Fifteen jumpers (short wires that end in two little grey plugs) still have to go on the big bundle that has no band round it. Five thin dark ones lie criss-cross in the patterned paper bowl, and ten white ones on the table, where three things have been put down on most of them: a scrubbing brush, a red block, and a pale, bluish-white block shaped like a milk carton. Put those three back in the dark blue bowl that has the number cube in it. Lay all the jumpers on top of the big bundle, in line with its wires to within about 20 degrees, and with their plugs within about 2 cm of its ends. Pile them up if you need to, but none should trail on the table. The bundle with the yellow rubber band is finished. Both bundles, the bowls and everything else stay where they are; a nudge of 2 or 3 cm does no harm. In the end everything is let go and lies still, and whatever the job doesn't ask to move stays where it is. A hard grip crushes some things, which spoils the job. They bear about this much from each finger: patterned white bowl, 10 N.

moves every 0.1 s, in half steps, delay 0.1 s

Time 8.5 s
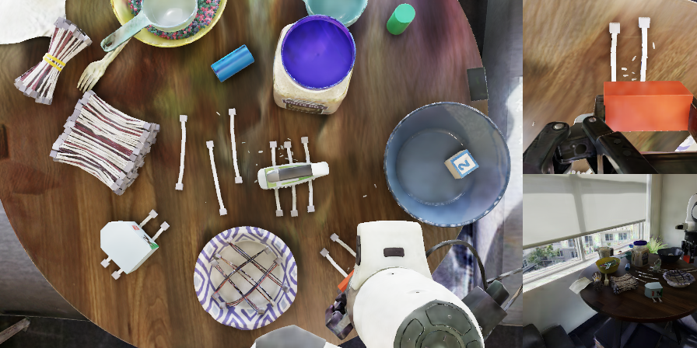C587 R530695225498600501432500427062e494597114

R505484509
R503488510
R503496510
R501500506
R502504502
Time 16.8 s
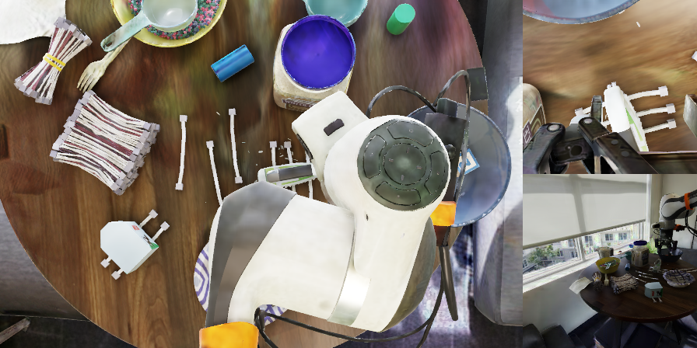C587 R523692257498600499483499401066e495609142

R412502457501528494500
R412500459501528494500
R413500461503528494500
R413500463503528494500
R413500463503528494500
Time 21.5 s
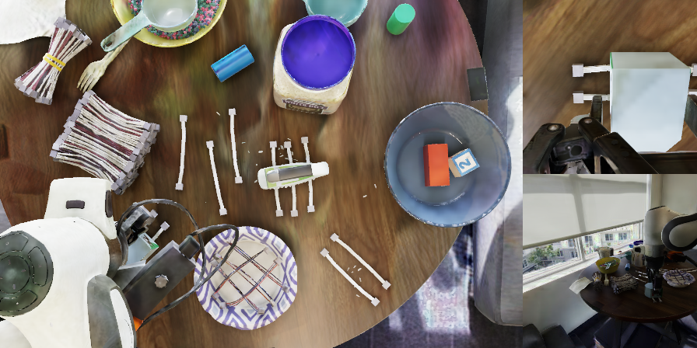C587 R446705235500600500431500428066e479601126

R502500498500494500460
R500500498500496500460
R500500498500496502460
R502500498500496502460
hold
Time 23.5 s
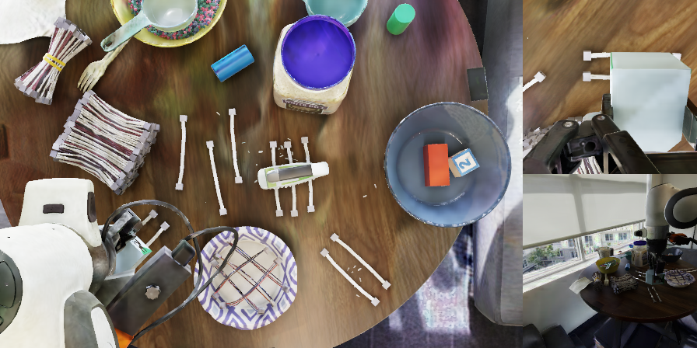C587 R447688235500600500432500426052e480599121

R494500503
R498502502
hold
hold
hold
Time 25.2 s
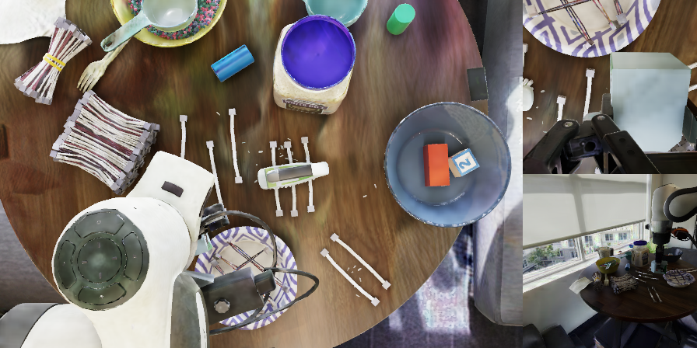C587 R472686241500600500406500467052e484600123

R590498525498558500490
R590500527500558500490
R590500527500558500490
R590498527500560500490
R590498527498560500490
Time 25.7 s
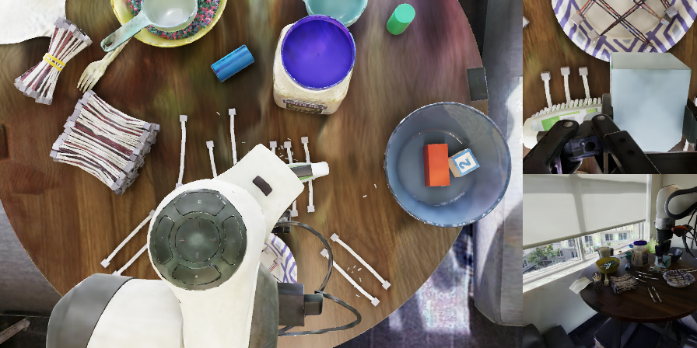C587 R490685245500600500400500501052e487601126

R590498527498560500490
R590498529498558502490
R590500529498558502490
R592500529500558500490
R591500531498558500490
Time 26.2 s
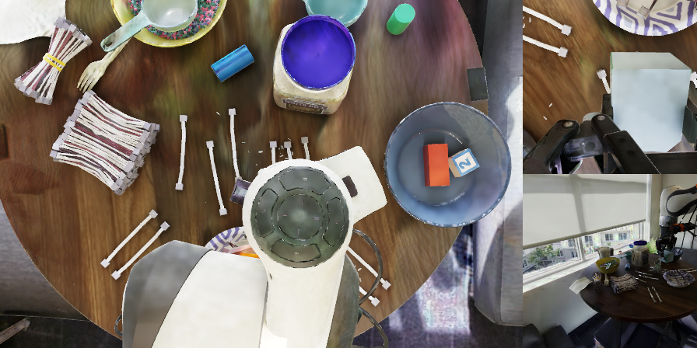C587 R507684249500600500407500536052e490603130

R591498531498558500490
R591498531498558500490
R593498531498560500490
R593500531498560500490
R593500531498560500490
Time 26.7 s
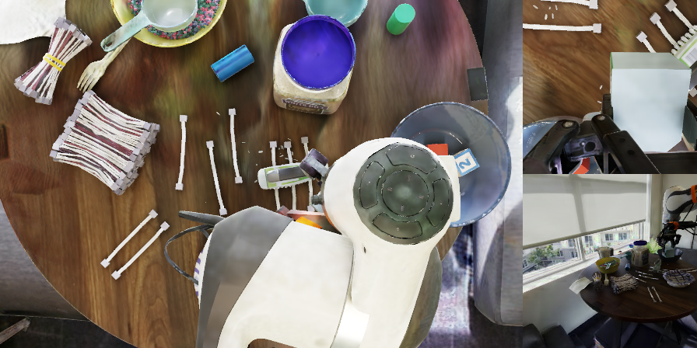C587 R523684253499600500423499563052e493606136

R593498533498558500490
R593498533498558498490
R595498535498558498490
R595498535498558498490
R595500535500558498490
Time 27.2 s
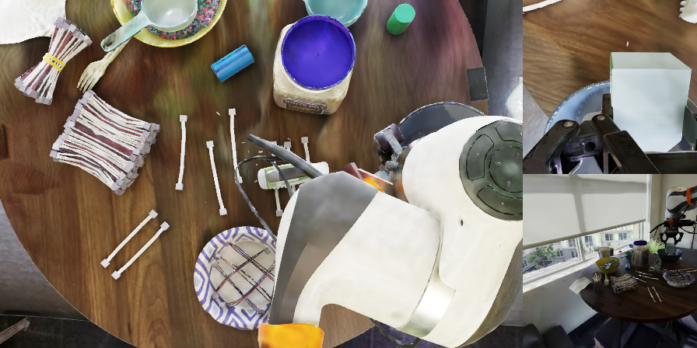C587 R542683257499600500453499588052e499612145

R597500536500560498490
R597500536498560498490
R595512535498550498490
R591524537498538498490
R577532536498528498490
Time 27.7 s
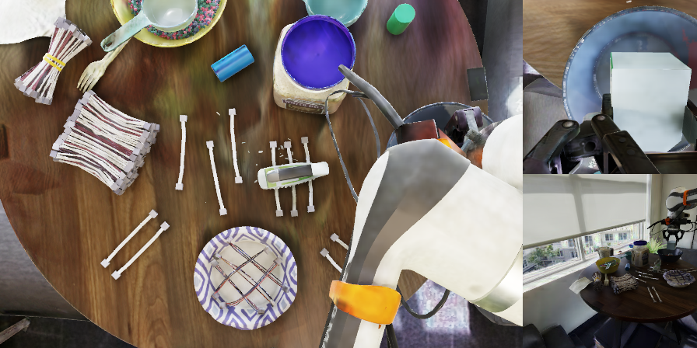C587 R559683261498600500484499599052e506621153

R553542529498518498490
R532546523498512496490
R516544518498508496490
R507536515500506496490
R509528513502504496490
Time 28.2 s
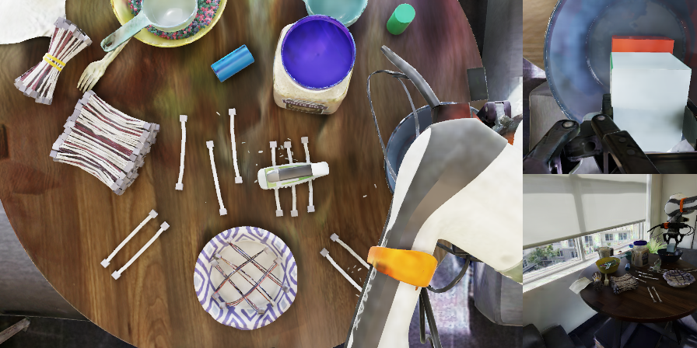C587 R567691263498600499492501600052e511630159

R509522513504504496490
R509522511504504496490
R509524509502504496490
R507526507
R507526507
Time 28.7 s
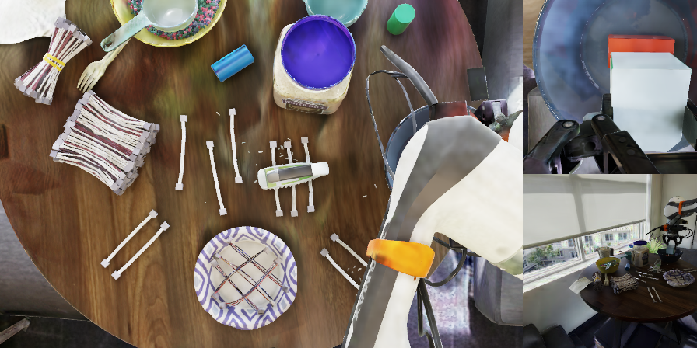C587 R568694264498600499493501600052e511631160

R507520507502504496490
R508514505504504496490
R506508505504504496490
R506506505
R504504502
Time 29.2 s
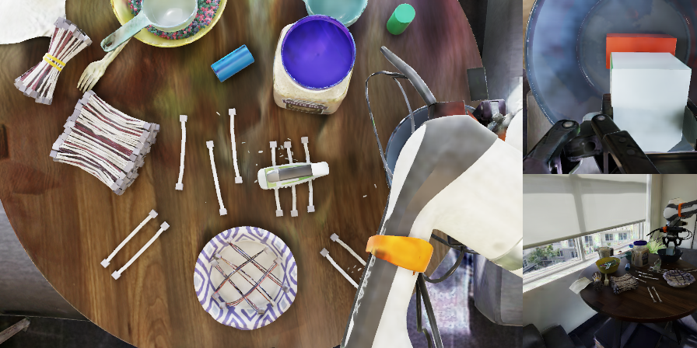C587 R568697265498600499493501600052e512632161

R504502502
hold
hold
R494498495
R494496495
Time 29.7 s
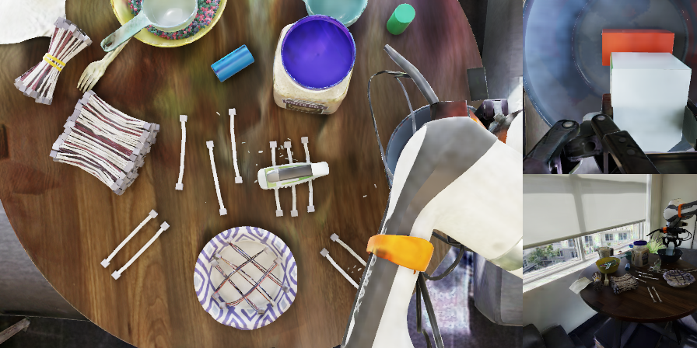C587 R569698266499600500494500600052e511632160

R494496497
R498498498
hold
hold
hold
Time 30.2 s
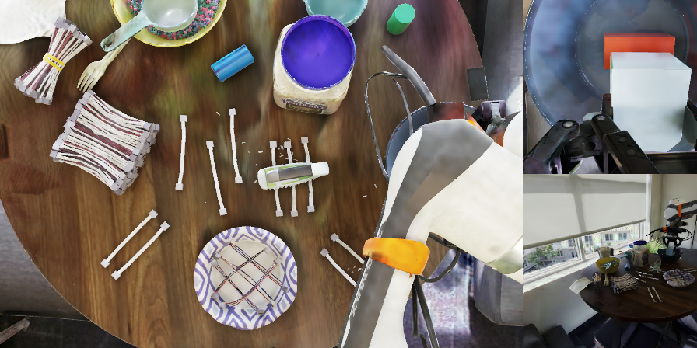C587 R569697265499600500495500600052e510630160

hold
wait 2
R502500502500498500514
R502500502500498500510
R502500502500498500510
hold
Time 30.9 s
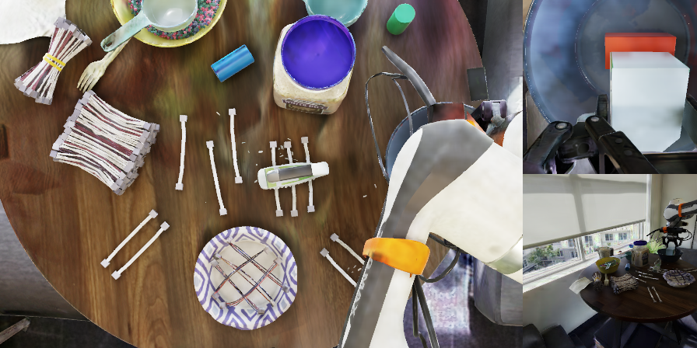C587 R569697265499600500495500600060e510630160

hold
hold
hold
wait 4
R498460500
R496416500
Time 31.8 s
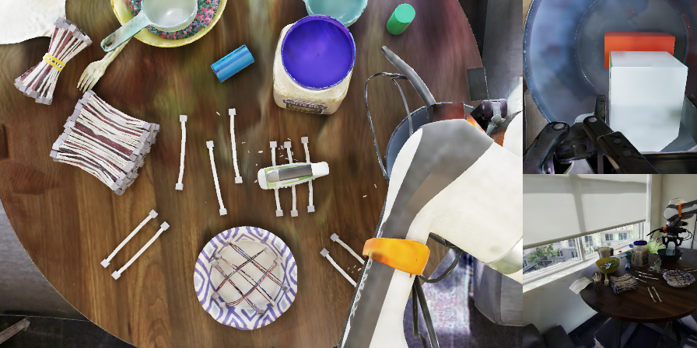C587 R569697265500600501494499600061e510630160

R468406497498500500479
R444414495498500500479
R431440491496502500483
R413472485496502502493
R403494480494504501500
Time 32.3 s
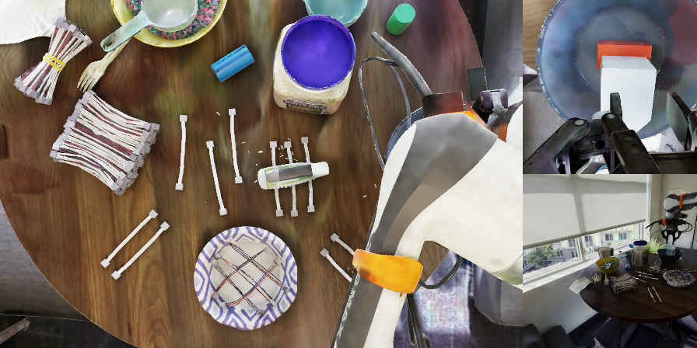C587 R563683267500600502491498600040e509629159

R396508474494504501500
R394516472
R392518469498504500500
R395518468
R393516465498502500500
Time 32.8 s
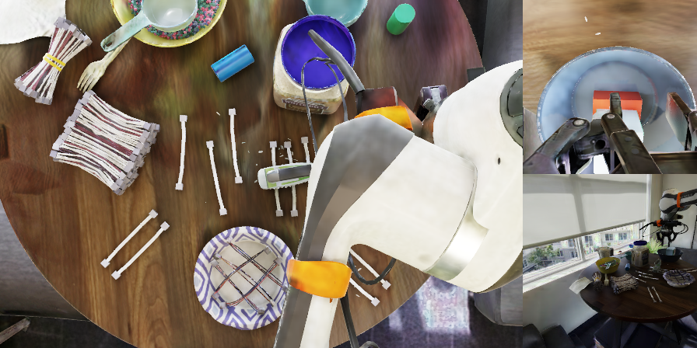C587 R546684267499600501490499599040e501622156

R393516463
R397516464
R397518466500502498500
R401518466
R407516467
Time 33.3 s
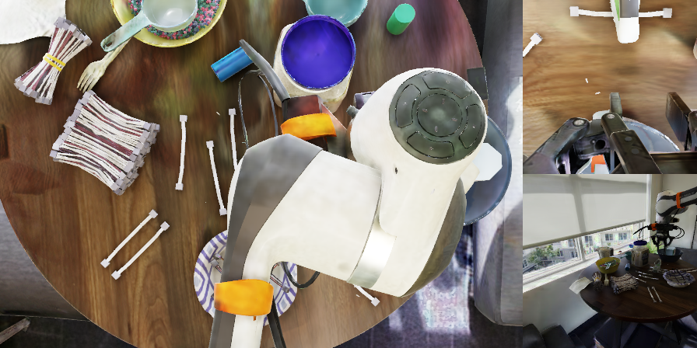C587 R527687266499600500488500599040e494616150

R429512467
R443516470
R457518472
R462520474
R466520477
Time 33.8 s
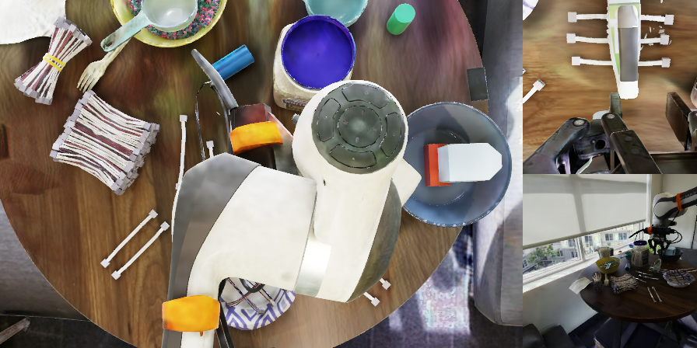C587 R515690264498600500487500599040e490612147

R470516477
R474512477
R476510478
R478510480
R478510480
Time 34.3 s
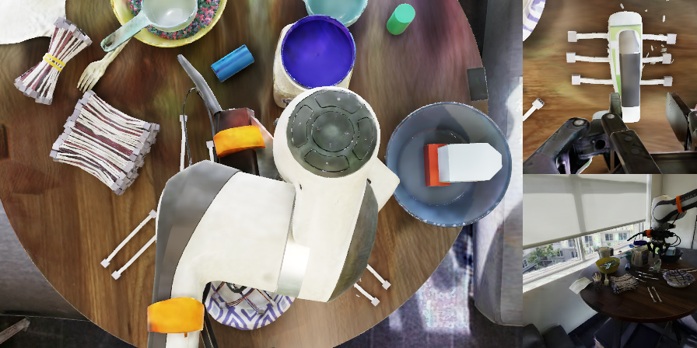C587 R510693264498600500487500599040e489612146

R480508480
R484504480
R490500481
R494498481
R496498481
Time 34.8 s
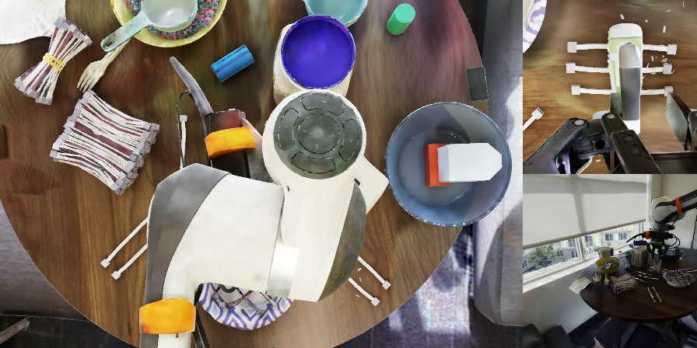C587 R508694263498600500488500599040e489611145

R494500483
R493500485
R497502492
hold
hold
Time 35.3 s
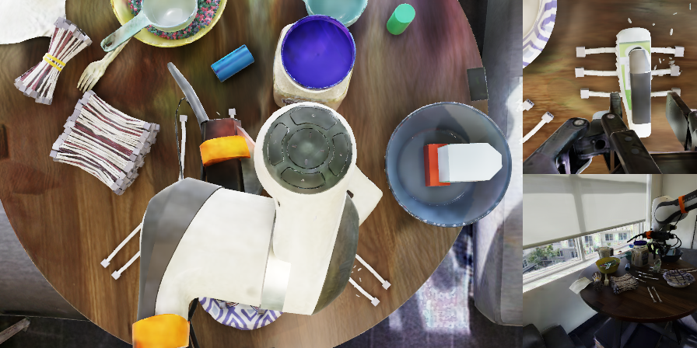C587 R507694261500600500490500599040e488609143

R502502504
R502500504
R502500504
R502500504
R502500504
R502500504
R502500504
R502500504
R502500504
R502500504
R502500504
R502500504
R502502504
R502502504
R502502502
hold
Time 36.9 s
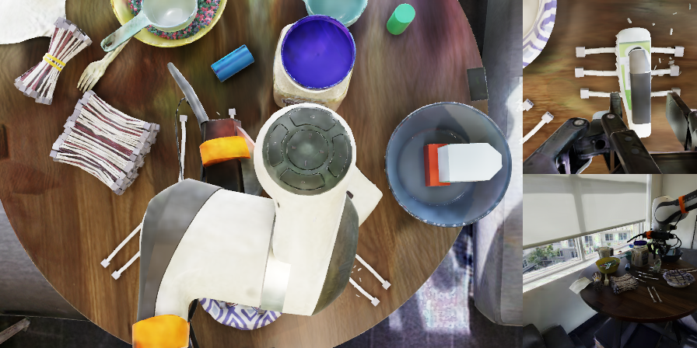C587 R507694261500600501490499599040e488609143

hold
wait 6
R502518498498492500500
R504536498498486500500
R504544498498486500500
R504546500500490500500
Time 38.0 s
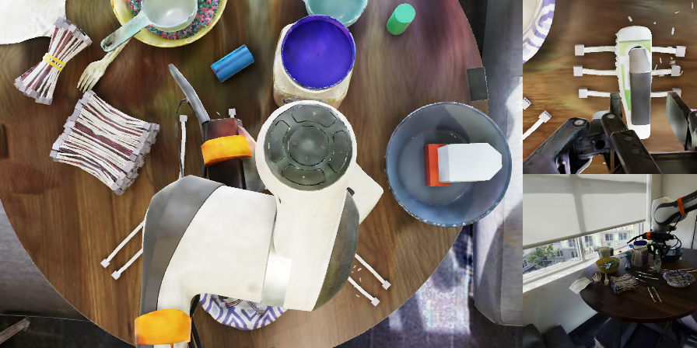C587 R508696261500600500488500599040e488610144

R502534500502494500500
R498524500
R498512498504496500460
R496506498504496502460
R496504498504496502464
